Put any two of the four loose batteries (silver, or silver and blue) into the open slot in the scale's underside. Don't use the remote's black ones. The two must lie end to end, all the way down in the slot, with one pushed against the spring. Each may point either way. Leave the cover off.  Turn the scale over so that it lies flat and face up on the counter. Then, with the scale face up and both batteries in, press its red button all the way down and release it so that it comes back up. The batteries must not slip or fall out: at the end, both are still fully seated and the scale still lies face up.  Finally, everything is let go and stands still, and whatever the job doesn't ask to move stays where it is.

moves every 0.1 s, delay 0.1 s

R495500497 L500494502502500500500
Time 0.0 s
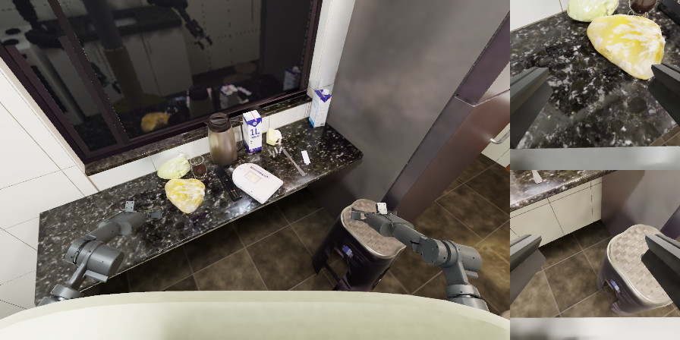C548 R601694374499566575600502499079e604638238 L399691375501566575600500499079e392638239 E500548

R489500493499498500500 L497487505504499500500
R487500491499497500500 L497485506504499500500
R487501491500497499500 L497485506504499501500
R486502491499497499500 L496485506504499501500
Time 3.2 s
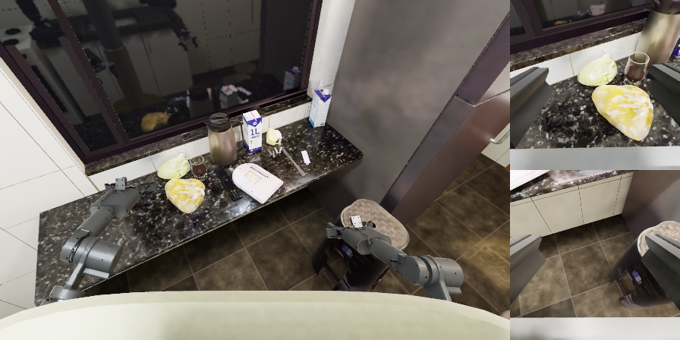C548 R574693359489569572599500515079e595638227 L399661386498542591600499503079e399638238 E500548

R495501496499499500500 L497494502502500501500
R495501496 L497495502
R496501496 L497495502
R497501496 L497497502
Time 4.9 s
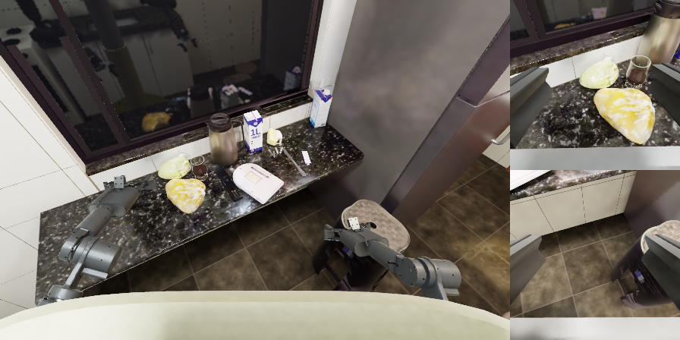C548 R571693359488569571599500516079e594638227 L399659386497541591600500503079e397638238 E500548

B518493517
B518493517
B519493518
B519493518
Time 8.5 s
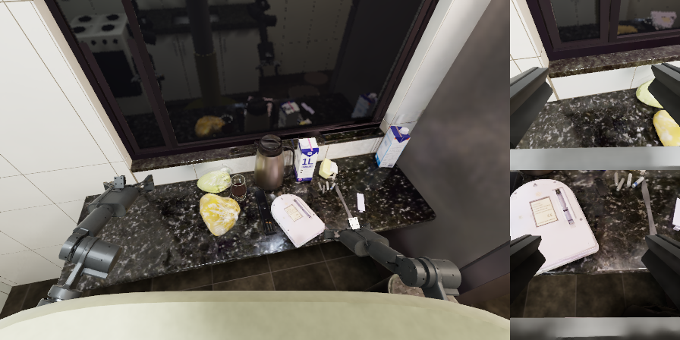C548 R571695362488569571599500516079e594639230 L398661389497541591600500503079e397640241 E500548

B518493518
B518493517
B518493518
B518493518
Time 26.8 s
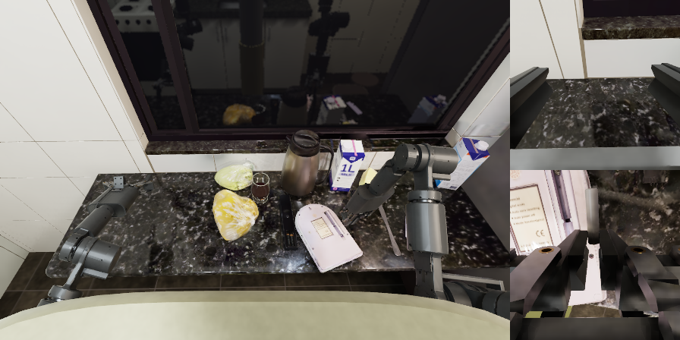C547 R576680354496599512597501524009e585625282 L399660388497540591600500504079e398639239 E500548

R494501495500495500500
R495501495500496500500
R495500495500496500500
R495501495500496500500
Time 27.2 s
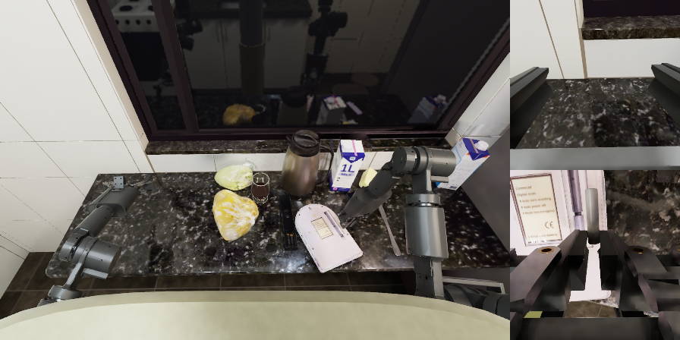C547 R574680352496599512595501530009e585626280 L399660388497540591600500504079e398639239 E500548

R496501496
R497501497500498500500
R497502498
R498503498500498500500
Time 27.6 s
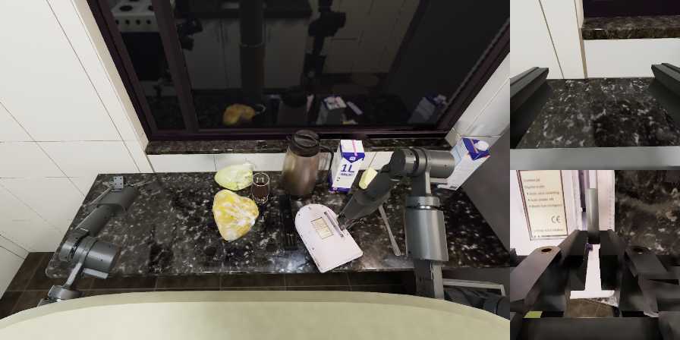C547 R573681351495599511594501533009e585627279 L399660388497540591600500504079e398639239 E500548

R498503498
R498504498
R499504499
R499504499
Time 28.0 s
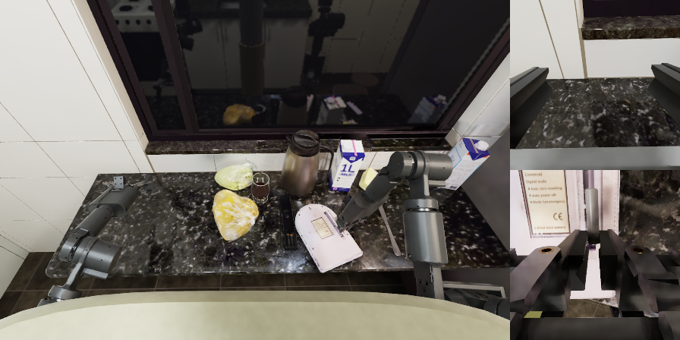C547 R572682350495599511594500535009e585627278 L399660388497540591600500504079e398639239 E500548

R498504498500499500500
R498503498
R498503499
R498504499500499500500
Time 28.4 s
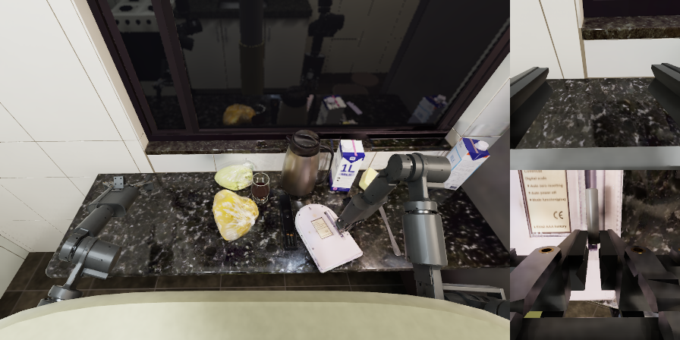C547 R572683350495599512593500536009e585628278 L399660388497540591600500504079e398639239 E500548

R499503499
hold
hold
hold
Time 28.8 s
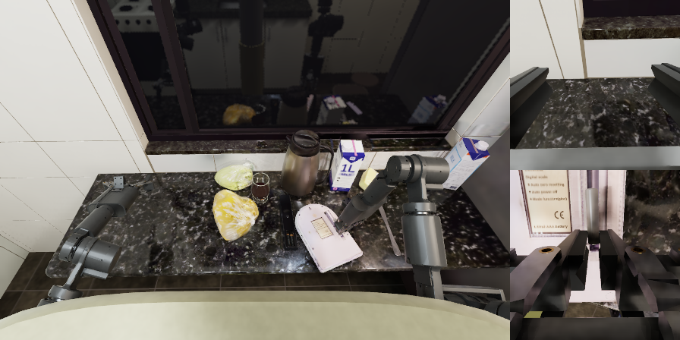C547 R571684349495599512593500536009e585628277 L399660388497540591600500504079e398639239 E500548

hold
R500502500
R500504499
R500505499
R501504500
R501504500
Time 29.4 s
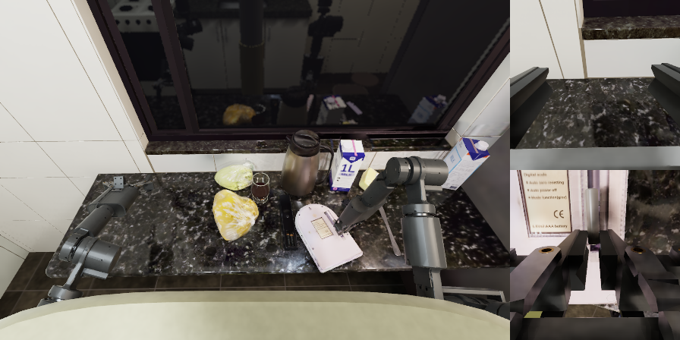C547 R571685349495599512593500536009e585628276 L399660388497540591600500504079e398639239 E500548

R500504499
R500505499
R500505500500499500500
R500503500
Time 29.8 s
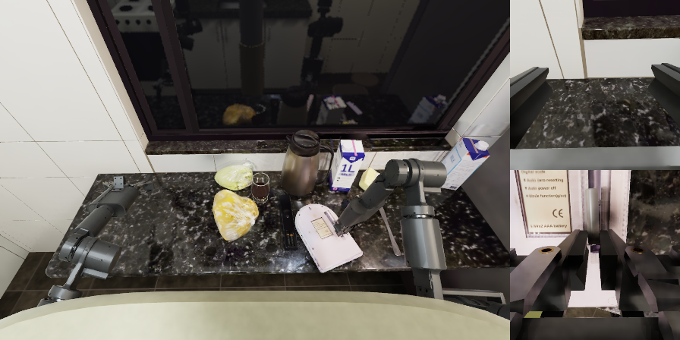C547 R571687349495599512593500537009e585629276 L399660388497540591600500504079e398639239 E500548

R500503500
R500504500
R501504499
R501504499
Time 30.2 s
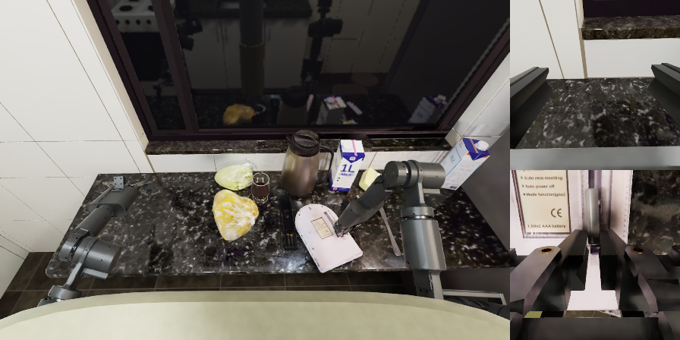C547 R571688349495599512593500537009e585629275 L399660388497540591600500504079e398639239 E500548

R500504500
hold
hold
hold
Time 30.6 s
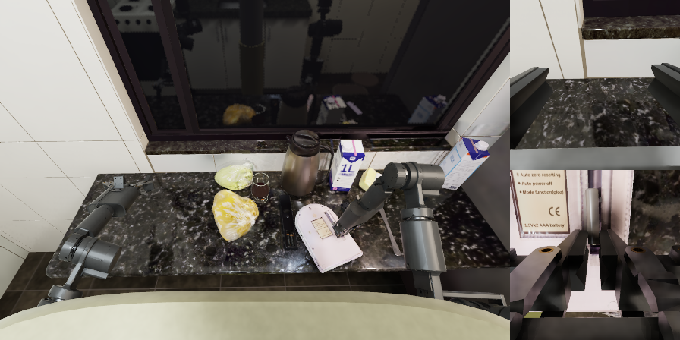C547 R571689349495599511593500537009e586629275 L399660388497540591600500504079e398639239 E500548

hold
R500500500500500500511
R500500500500500500511
R500501500500500500509
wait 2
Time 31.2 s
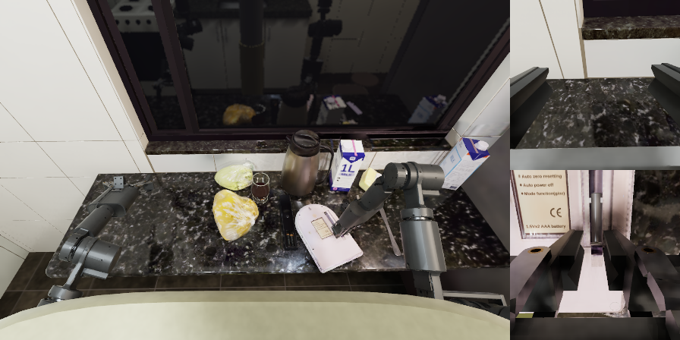C547 R571689349495599512593501538017e586629275 L399660388497540591600500504079e398639239 E500548

hold
hold
R500494500
R501488501
R501486501
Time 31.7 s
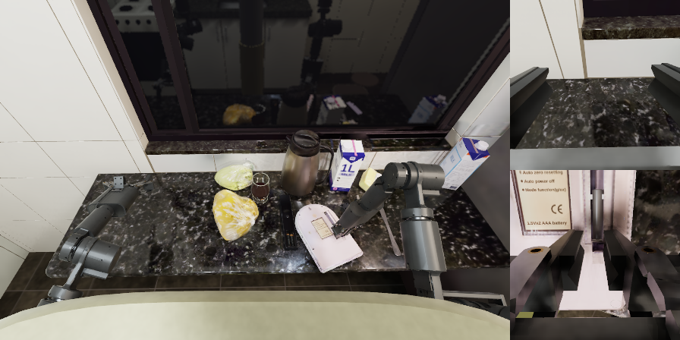C547 R571688348495599511593501538017e586629275 L399660388497540591600500504079e398639239 E500548

R501486501
R501488501
R504492505500501500500
R507495509500503500500
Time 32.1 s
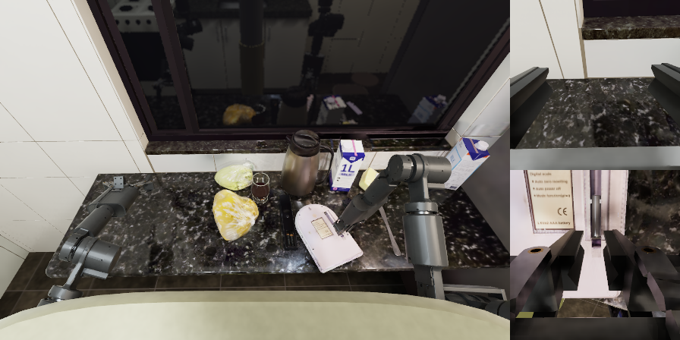C547 R571682349495599511593501538017e586628278 L399660388497540591600500504079e398639239 E500548

R509496511501504500500
R509496511501504500500
R509497510500504500500
R508497509500503500500
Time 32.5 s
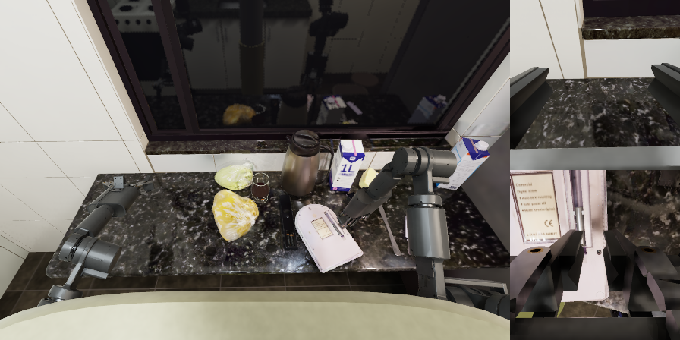C547 R575681353495599512594501533017e586626281 L399660388497540591600500504079e398639239 E500548

R508498510501503500500
R509499511501504500500
R510500511500504500500
R510500511500504500500
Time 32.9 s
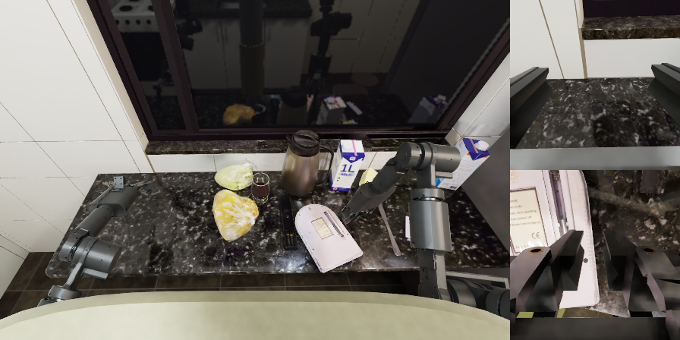C547 R578680357496599513596500528017e587625283 L399660388497540591600500504079e398639239 E500548

R509500511501504500500
R509500511501504500500
R509500511500504500500
R508499508
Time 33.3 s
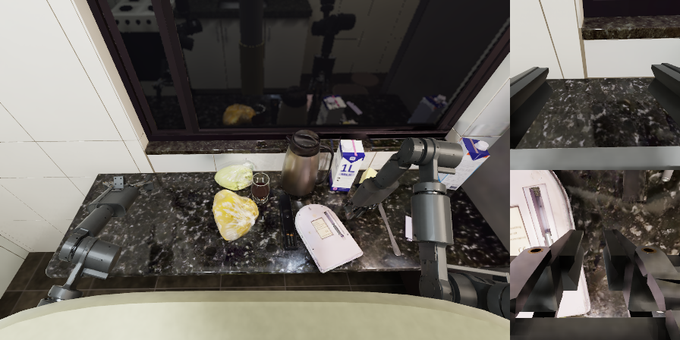C547 R582680362497599513597500522017e588623286 L399660388497540591600500504079e398639239 E500548

R508499508501503500500
R509500510501504500500
R509500511500504500500
R509500511500504500500
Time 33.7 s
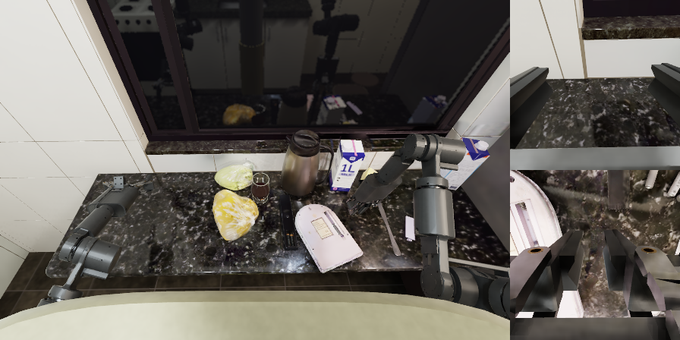C547 R586680365497599514598500518017e589621289 L399660388497540591600500504079e398639239 E500548

R510500511501504500500
R510499511501504500500
R509499511501504500500
R507500509
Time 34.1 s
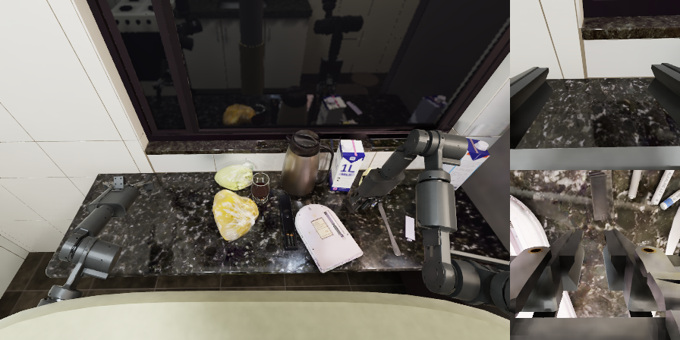C547 R590680370498599515599500512017e590619292 L399660388497540591600500504079e398639239 E500548

R508500509500503500500
R509500510500504500500
R509500511501504500500
R509500511501504500500
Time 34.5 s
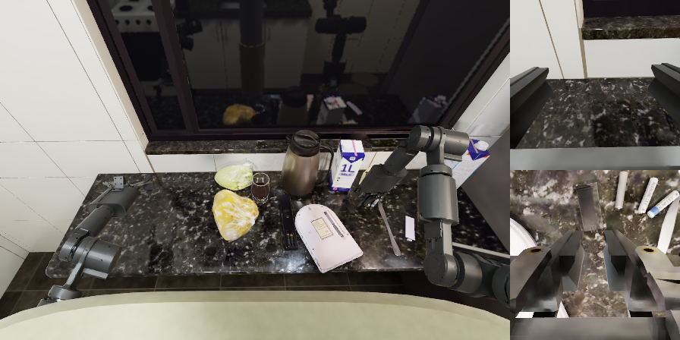C547 R593680374499599516600500507017e591617294 L399660388497540591600500504079e398639239 E500548

R510500511500504500500
R510500511500504500500
R509500511501504500500
R505500507
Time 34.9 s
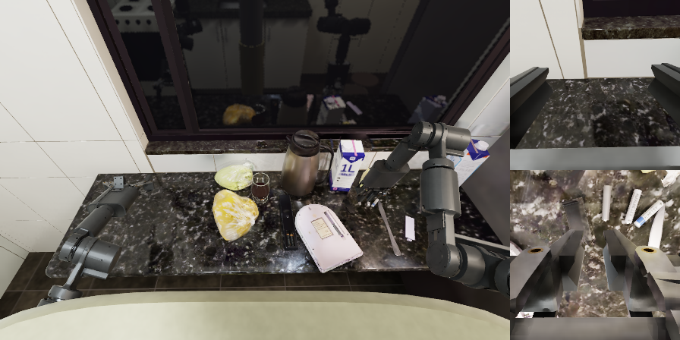C547 R597680379500599516600500501017e592614297 L399660388497540591600500504079e398639239 E500548

R504504505
R504507506500501500500
R504507506
R504506506500502500500
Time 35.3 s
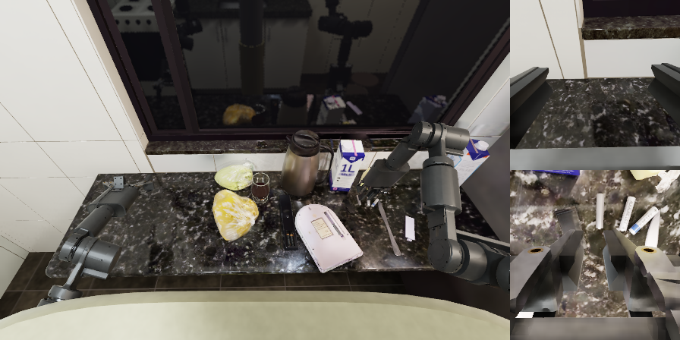C547 R599682381500599517600500499017e593613299 L399660388497540591600500504079e398639239 E500548

R504506505
R503505505
R502503503
R501504501
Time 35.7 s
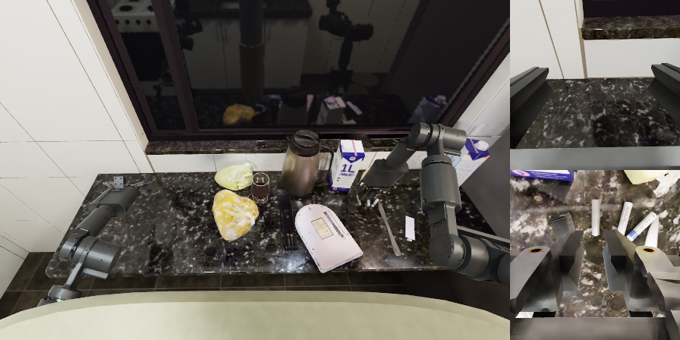C547 R600684383500599517600500498017e593611300 L399660388497540591600500504079e398639239 E500548

R500505501
R500505501
R500505501
R500505501
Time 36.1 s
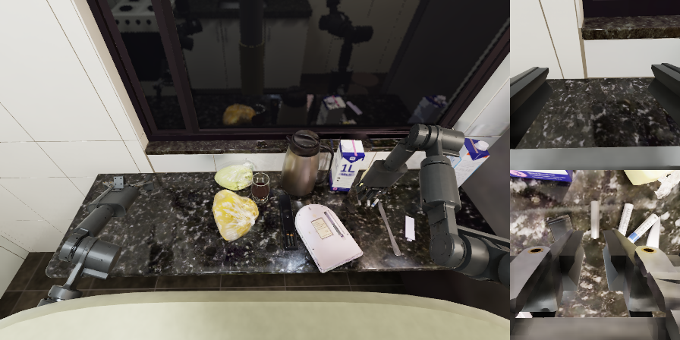C547 R600686384500599517600500498017e594611300 L399660388497540591600500504079e398639239 E500548

R500504501
R500504501
R500504501
R501504501
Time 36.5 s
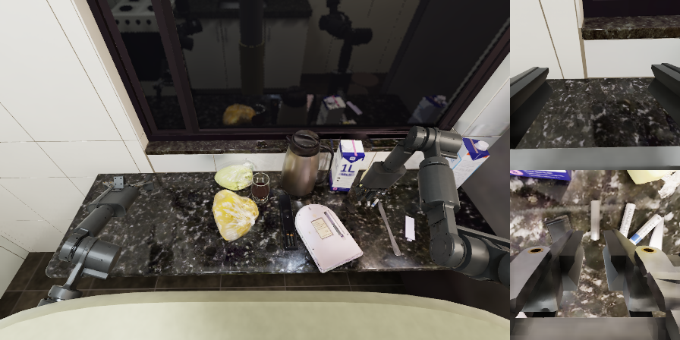C547 R600688384500599517600500498017e594611300 L399660388497540591600500504079e398639239 E500548

R500504500
R500504500
R500504501
R500504501
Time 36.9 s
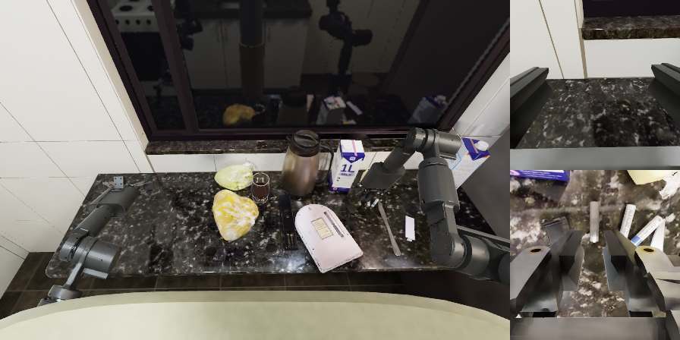C547 R600689384500599517600500498017e594611300 L399660388497540591600500504079e398639239 E500548

R500504501
R500503501
hold
hold
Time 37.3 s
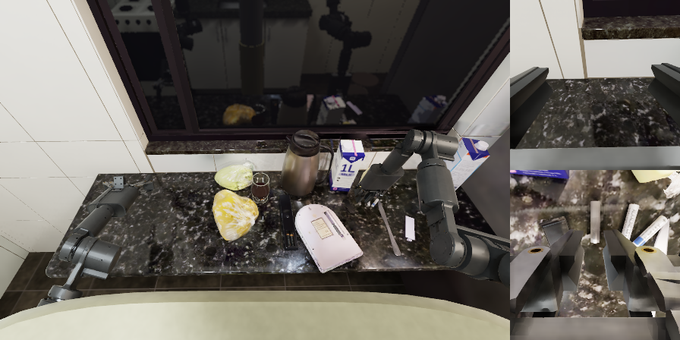C547 R600690384500599517600500498017e594611300 L399660388497540591600500504079e398639239 E500548

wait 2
R501503501
R501505502
R501505502
R501505502
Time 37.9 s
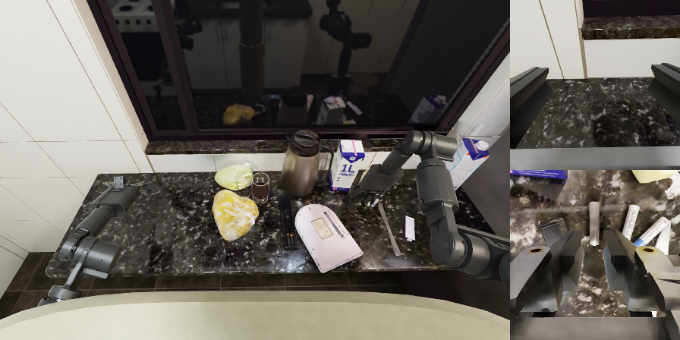C547 R600692385500599517600500498017e594611301 L399660388497540591600500504079e398639239 E500548

R502505502
R501504501
R501504501
R501504501
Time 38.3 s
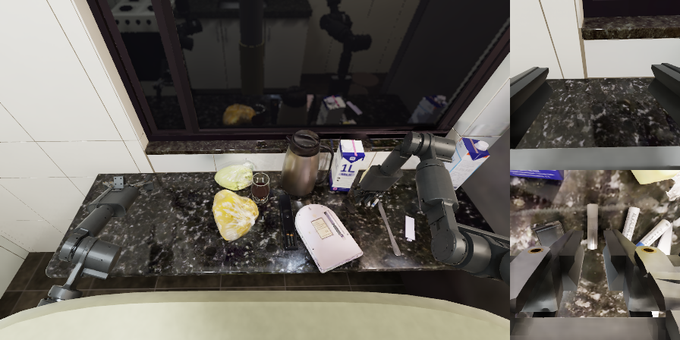C547 R601693385500599517600500498017e594610301 L399660388497540591600500504079e398639239 E500548

R500504501
R500504500
R500504500
R500503500
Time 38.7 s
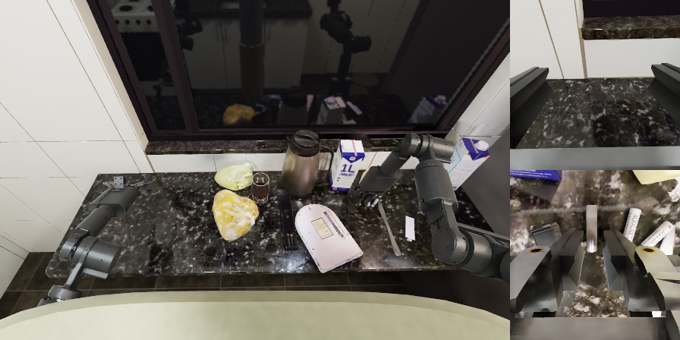C547 R601695386500599517600500498017e594610301 L399660388497540591600500504079e398639239 E500548

R500503500
R500504500
R500504500
R500504500
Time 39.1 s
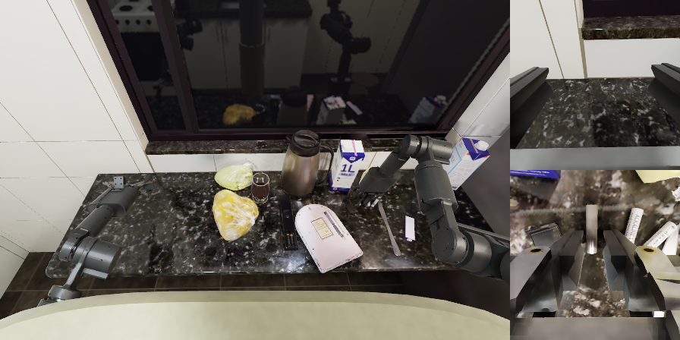C547 R601696386500599517600500498017e595610301 L399660388497540591600500504079e398639239 E500548

R500503500
hold
hold
hold
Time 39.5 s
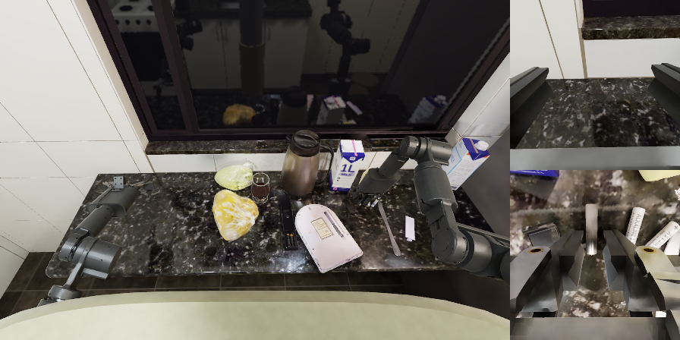C547 R601697386500599517600500498017e595610301 L399660388497540591600500504079e398639239 E500548

hold
R500500500501501500490
R500500500501501500490
R500501500500500500493
hold
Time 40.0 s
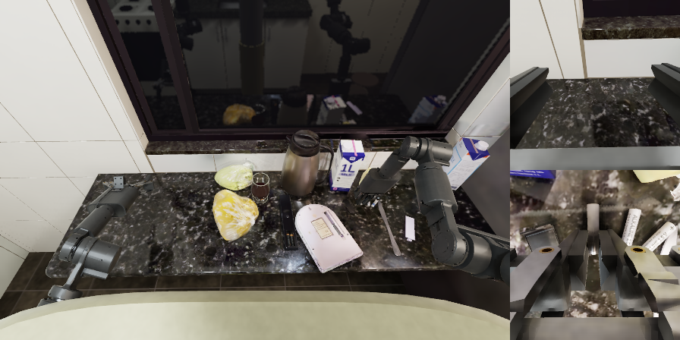C547 R601697386501598517600500497009e595610301 L399660388497540591600500504079e398639239 E500548

hold
hold
R500494500
R500488500
R500486500
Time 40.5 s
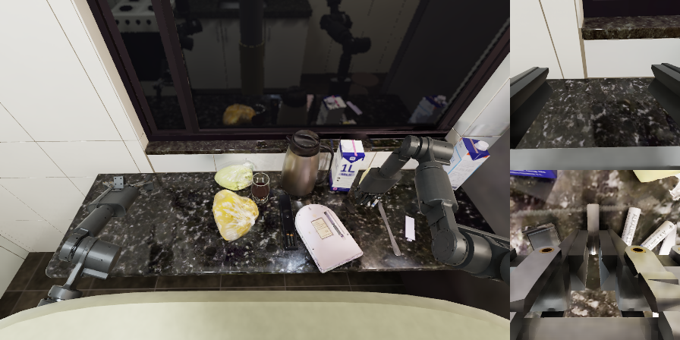C547 R602695386501599517600500497009e595610301 L399660388497540591600500504079e398639239 E500548

R500492500
R499492500
R499488500
R499486500
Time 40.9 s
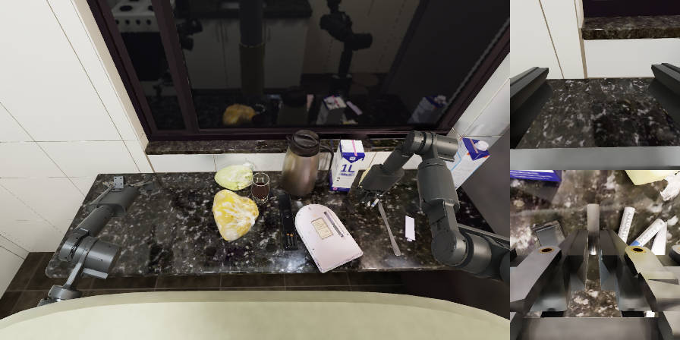C547 R601691385500599517600500497009e594610301 L399660388497540591600500504079e398639239 E500548

R499486500
R500486500
R500486500
R499488500
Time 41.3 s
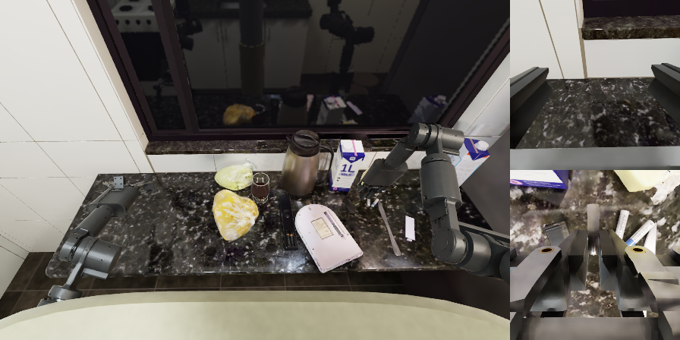C547 R601685385500599517600500497009e594610301 L399660388497540591600500504079e398639239 E500548

R495491496500498500500
R491494493500497500500
R489496492500496500500
R489496492500496500500
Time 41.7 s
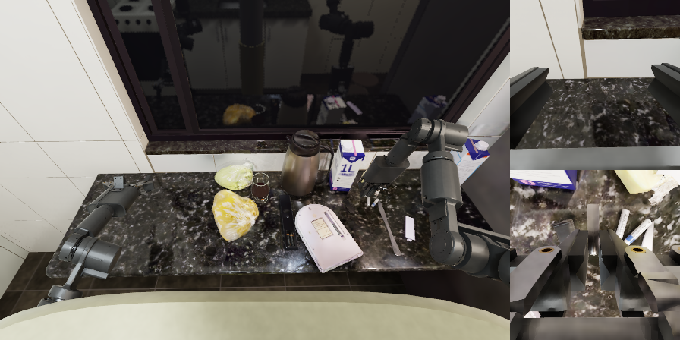C547 R599681384500598517600500500009e593610301 L399660388497540591600500504079e398639239 E500548

R490495492500496501500
R492496494500497501500
R491499494500497500500
R489501492500496500500
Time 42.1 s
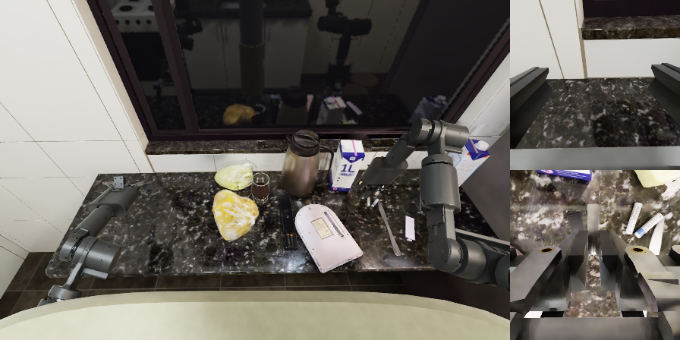C547 R595679381499598517600500505009e592613298 L399660388497540591600500504079e398639239 E500548

R488502491500496500500
R488501491500497500500
R488501491499496500500
R488502491499496500500
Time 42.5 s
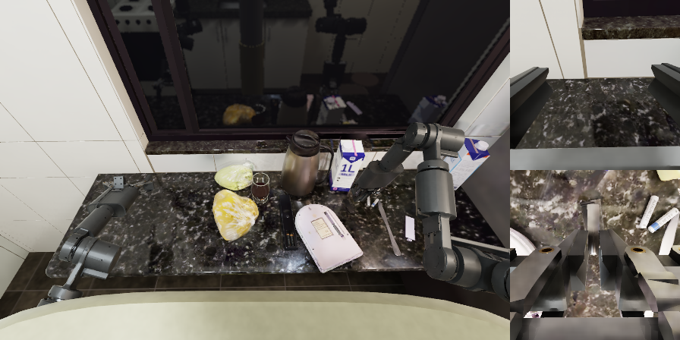C547 R591679377498598517599500510009e590615296 L399660388497540591600500504079e398639239 E500548

R488501492500496500500
R491501493500497500500
R491501493500497500500
R490501492500496500500
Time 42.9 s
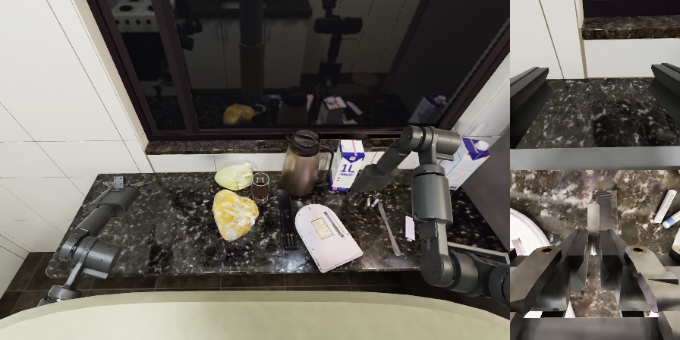C547 R586680374497599517599500515009e589617293 L399660388497540591600500504079e398639239 E500548

R488501492500496500500
R488502492500496500500
R488502491500496500500
R488501491500496500500
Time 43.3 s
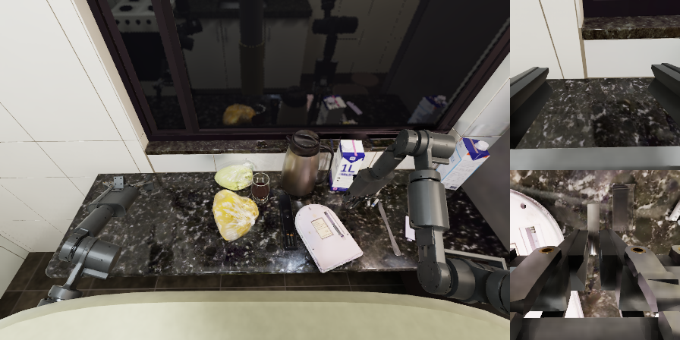C547 R582680371496599517598500521009e587619291 L399660388497540591600500504079e398639239 E500548

R488501491500496500500
R491501493
R491501493500497500500
R490501493500496500500
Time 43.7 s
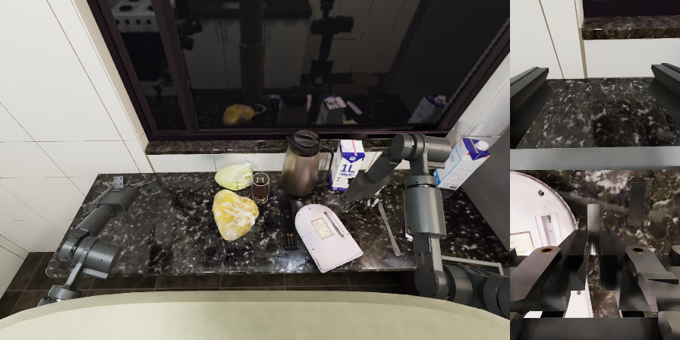C547 R577680367496599516597500526009e586621288 L399660388497540591600500504079e398639239 E500548

R490502493500496500500
R491501493500497500500
R491501493500497500500
R492501494
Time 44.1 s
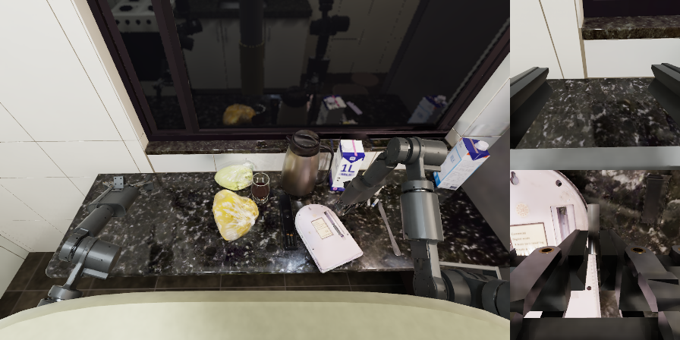C547 R574680365495599516595500531009e585622286 L399660388497540591600500504079e398639239 E500548

R493501495500498500500
R494501496500498500500
R495501496500498501500
R495501496500498501500
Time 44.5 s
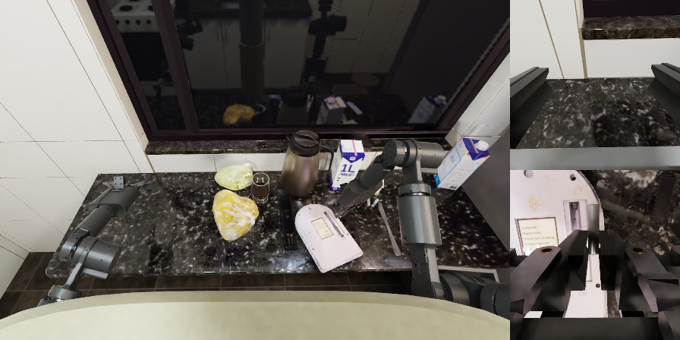C547 R571681363494599516594500534009e584623285 L399660388497540591600500504079e398639239 E500548

R495501496
R497501498500499500500
R497502498
R498503498500499500500
